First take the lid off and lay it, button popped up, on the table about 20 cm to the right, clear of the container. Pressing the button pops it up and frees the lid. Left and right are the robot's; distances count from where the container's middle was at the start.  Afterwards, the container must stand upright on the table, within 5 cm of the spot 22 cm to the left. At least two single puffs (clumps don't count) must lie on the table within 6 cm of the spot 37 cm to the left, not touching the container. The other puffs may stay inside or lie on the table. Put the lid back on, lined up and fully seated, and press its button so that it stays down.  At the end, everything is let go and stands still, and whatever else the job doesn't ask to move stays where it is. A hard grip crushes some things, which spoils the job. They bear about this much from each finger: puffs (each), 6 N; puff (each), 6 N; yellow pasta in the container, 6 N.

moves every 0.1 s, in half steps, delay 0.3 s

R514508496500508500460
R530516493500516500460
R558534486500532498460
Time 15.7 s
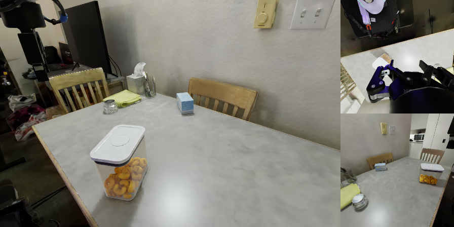C529 R420530354495600500446498584088e360439255

R585546480500544496460
R611562473498558496460
R629572468496566496460
R637578466496572496460
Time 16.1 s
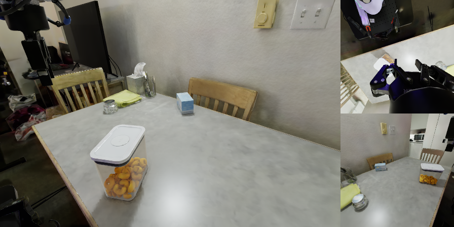C529 R423532353495600500451497587066e360438255

R641580468496574496461
R627574472496566496470
R615566477496560496479
R590546487496546498488
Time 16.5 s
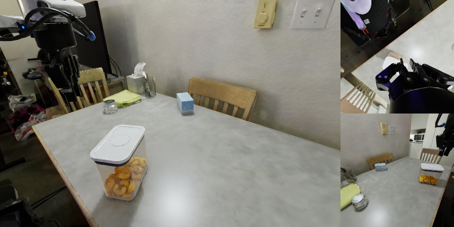C529 R439541348497600501480498598030e365437262

R574530494496536498500
R552514502498524498500
R536504505498514496500
R524498505498508496500
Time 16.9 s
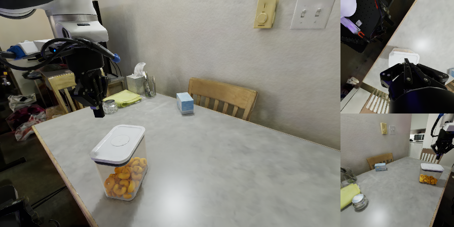C529 R456553343499600501514500599000e375436271

R518494503
R516494502
R514494502
R512496502
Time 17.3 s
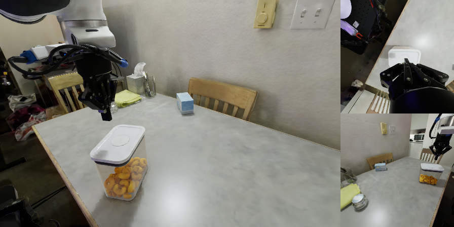C529 R460555343499600500521500598000e379436273

R508500500
R506502500
hold
hold
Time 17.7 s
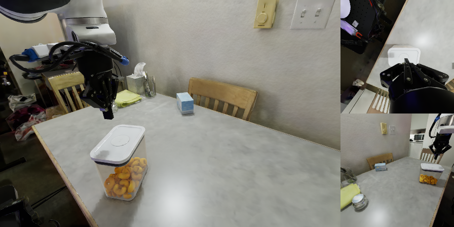C529 R461554343500600500522500598000e379436273

hold
hold
hold
hold
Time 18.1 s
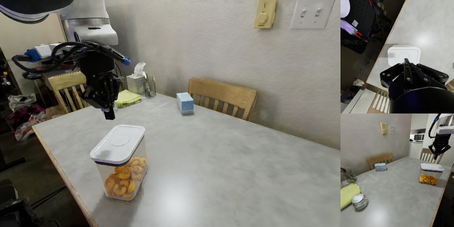C529 R462554343500600500522500597000e379436274

R504512498
R512526498
R520550497
R526568495
R520570493
R512566492
R504556494
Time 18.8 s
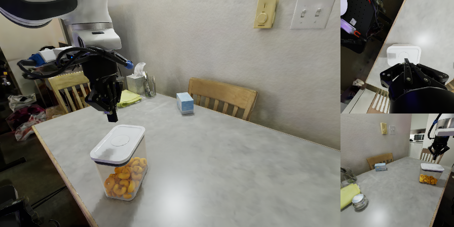C529 R464557343501600500523500597000e382436275

R500546494
R498540494
R496536492
R496532492
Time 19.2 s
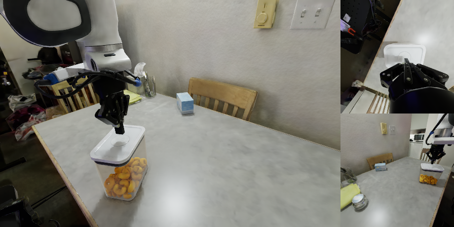C529 R466567343500600499523501597000e389437279

R494530492
R494526490
R492526488
R492528488
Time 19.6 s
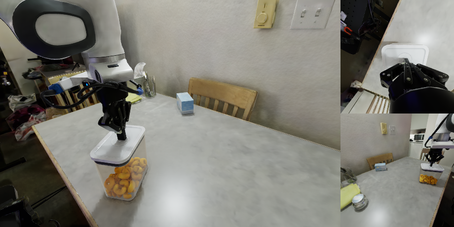C529 R466571344500600500522500597000e392438281

R492530488
R492528488
R492526488
R492526488
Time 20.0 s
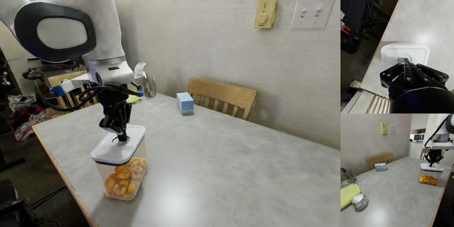C529 R467572344501600500522500598000e393438282

R492526488
R492526488
R492526488
R492526488
R492526488
R492526488
R492526488
R492526488
R492526488
R492526488
R492502488
R492476488
R492462488500502502540
R492450488500502502540
R488454486498502504540
R486464486498500504540
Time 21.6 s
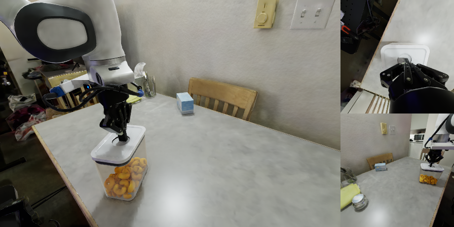C529 R467572344501600500522500598001e392438282

R484482488500500504540
R484496488500500504540
R484512488500500504540
R484524488500500504535
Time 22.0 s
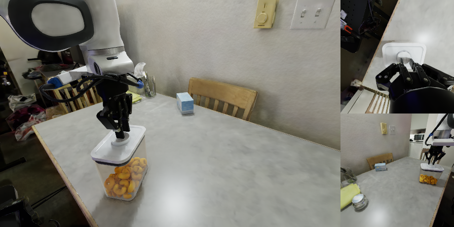C529 R468567344502600500522499598033e390437280

R484530488500500504526
R488534490500500504517
R490526494500500502509
R492518494
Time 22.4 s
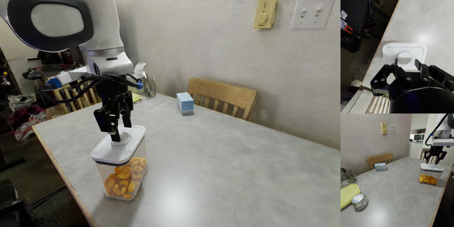C529 R467568343501600500522500598068e390438280

R494510494
R494506494
R494504494502500500460
R494504494502500500460
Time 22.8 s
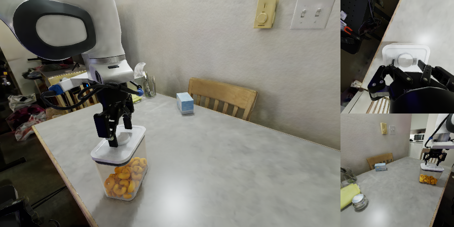C529 R466572343500600499522501598081e392438281

R494504494502500500460
R494502496502500500460
R494500498502500500460
R492502498500500502460
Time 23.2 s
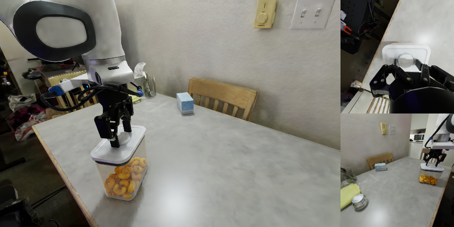C529 R466572343500600499522501597064e392438281

R492480498500500502460
R492458498500500502460
R492428500
R492400500
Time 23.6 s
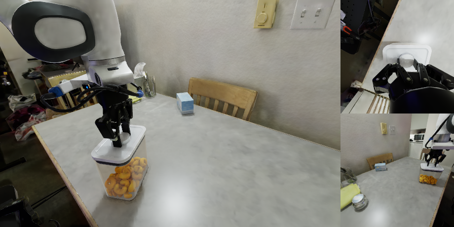C529 R467572342501600500523500597050e392438281

R504376492
R516364484
R551394453
R580430426
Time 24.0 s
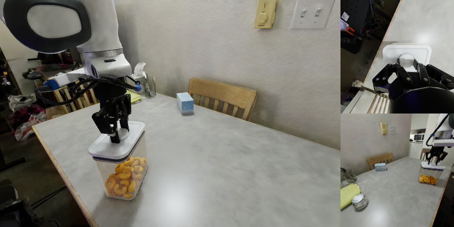C529 R466567342501600499523500597050e388437279

R605468403
R617492391
R621514394498498506490
R625530402496498504490
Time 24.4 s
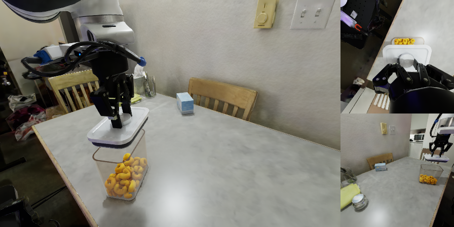C529 R474553335502600501523499597050e383436274

R616564417
R610592431
R587624455
R569644474
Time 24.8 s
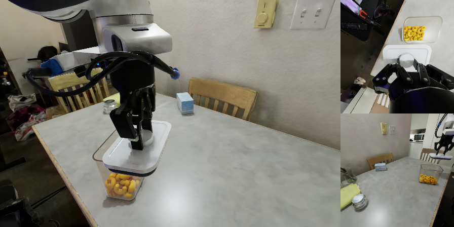C529 R487555318501600501524499597050e389437273

R550650493
R538650505
R532626511
R530604511
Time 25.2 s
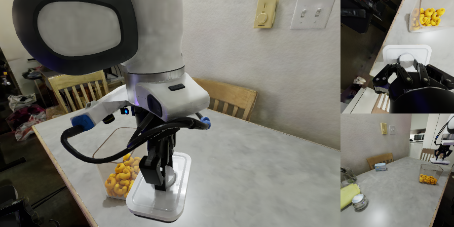C529 R498571308501600500524500597050e403440278

R530576513
R530558517
R528540517
R525530519
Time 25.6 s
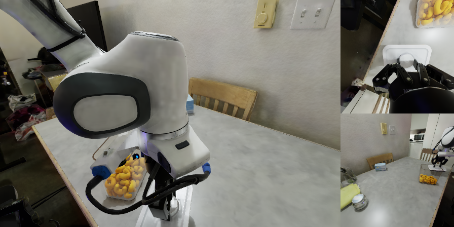C529 R499595306500600498523502597050e418448284

R524524517
R524520517
R522514517
R522508517
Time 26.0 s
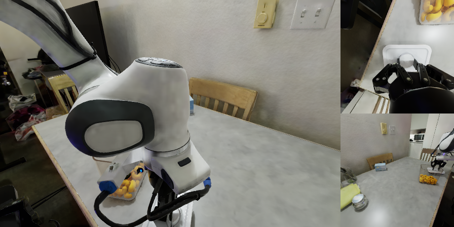C529 R499602306500600498523502597050e423452286

R522502517
R522498517
R520498515
R518500513
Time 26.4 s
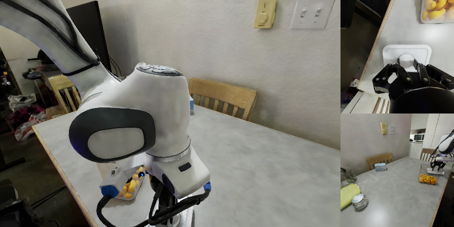C529 R500604306500600498523502597050e425454287

R512502506
R504502502
hold
R496498500
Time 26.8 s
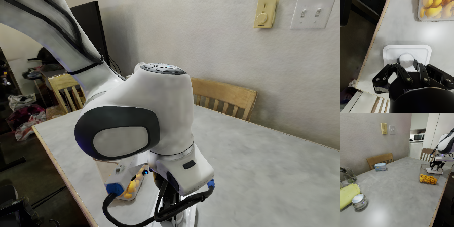C529 R502604308501600499523500597050e425454287

R494496500
R494496500
R494496500
R496496498
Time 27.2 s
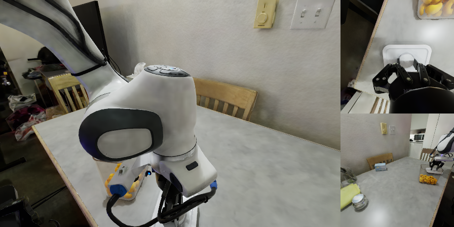C529 R503605308501600500523500597050e426455287

R496496498
R496496498
R496496498
R496496498500500500514
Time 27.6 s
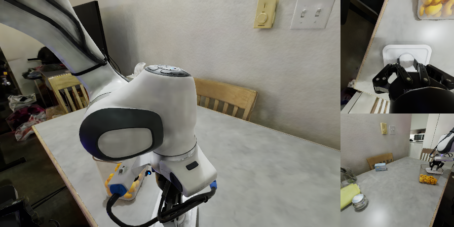C529 R503605308501600500523500597050e426455287

R496496498500500500514
R498496498500500500514
R498496500500500500508
R496474500
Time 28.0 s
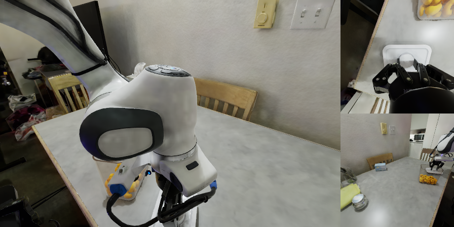C529 R503605308500600500523500597052e426455287

R496452500
R490412510492500492500
R483380522484500484500
R469356535477500473500
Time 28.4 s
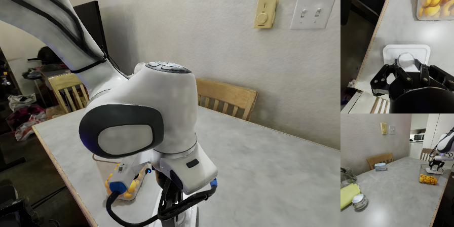C529 R503604309500600500523500597064e426454287

R455346549471500467500
R438360570473502459479
R427376584475502453479
R419418604483500449482
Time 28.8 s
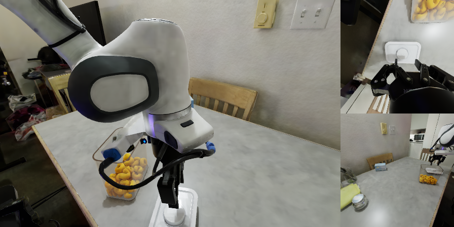C529 R504589311506600495522504598064e416448286

R414454620490498446491
R410486631498498446500
R410508637500496446500
R416516636502494448500
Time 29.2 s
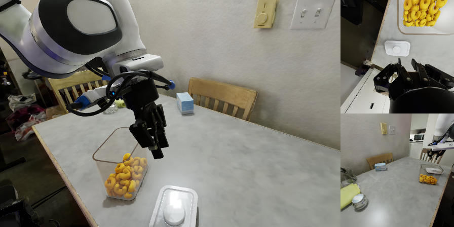C529 R494567327531593480523513596042e398440282

R424518634503494450500
R441520614503494460500
R457522597503494468500
R482522567503496480500
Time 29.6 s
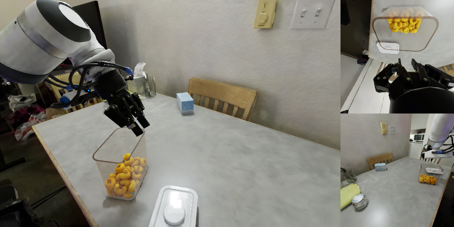C529 R481565346555581479524509597042e392439285

R499522546502496490500
R505520532502496494500
R505520526
R503520524
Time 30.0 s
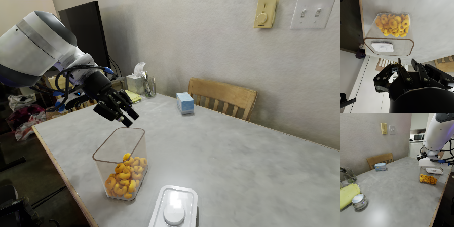C529 R473565356567572480524505597042e391440290

R501520522
R499520520
R497516518
R496510514
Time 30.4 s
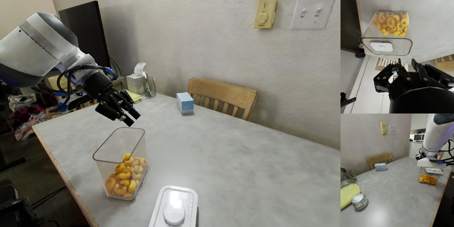C529 R474565358568570480524505597042e392440291

R498504510
R498500504
hold
hold
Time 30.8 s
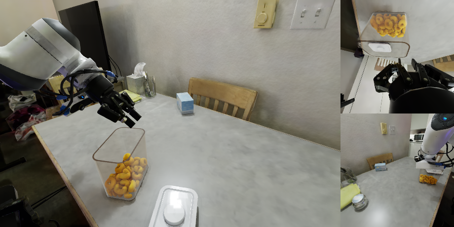C529 R474568360569570481523505597042e393441294

hold
R500498496
R500498494
R500498494
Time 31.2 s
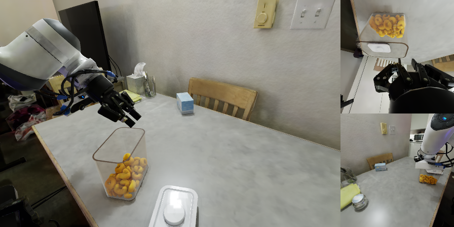C529 R474568361569570481522504597042e393441294

R500498494
R498498496
R498498496
R498498496
R496520498
R494542498
R494558498
R496568500
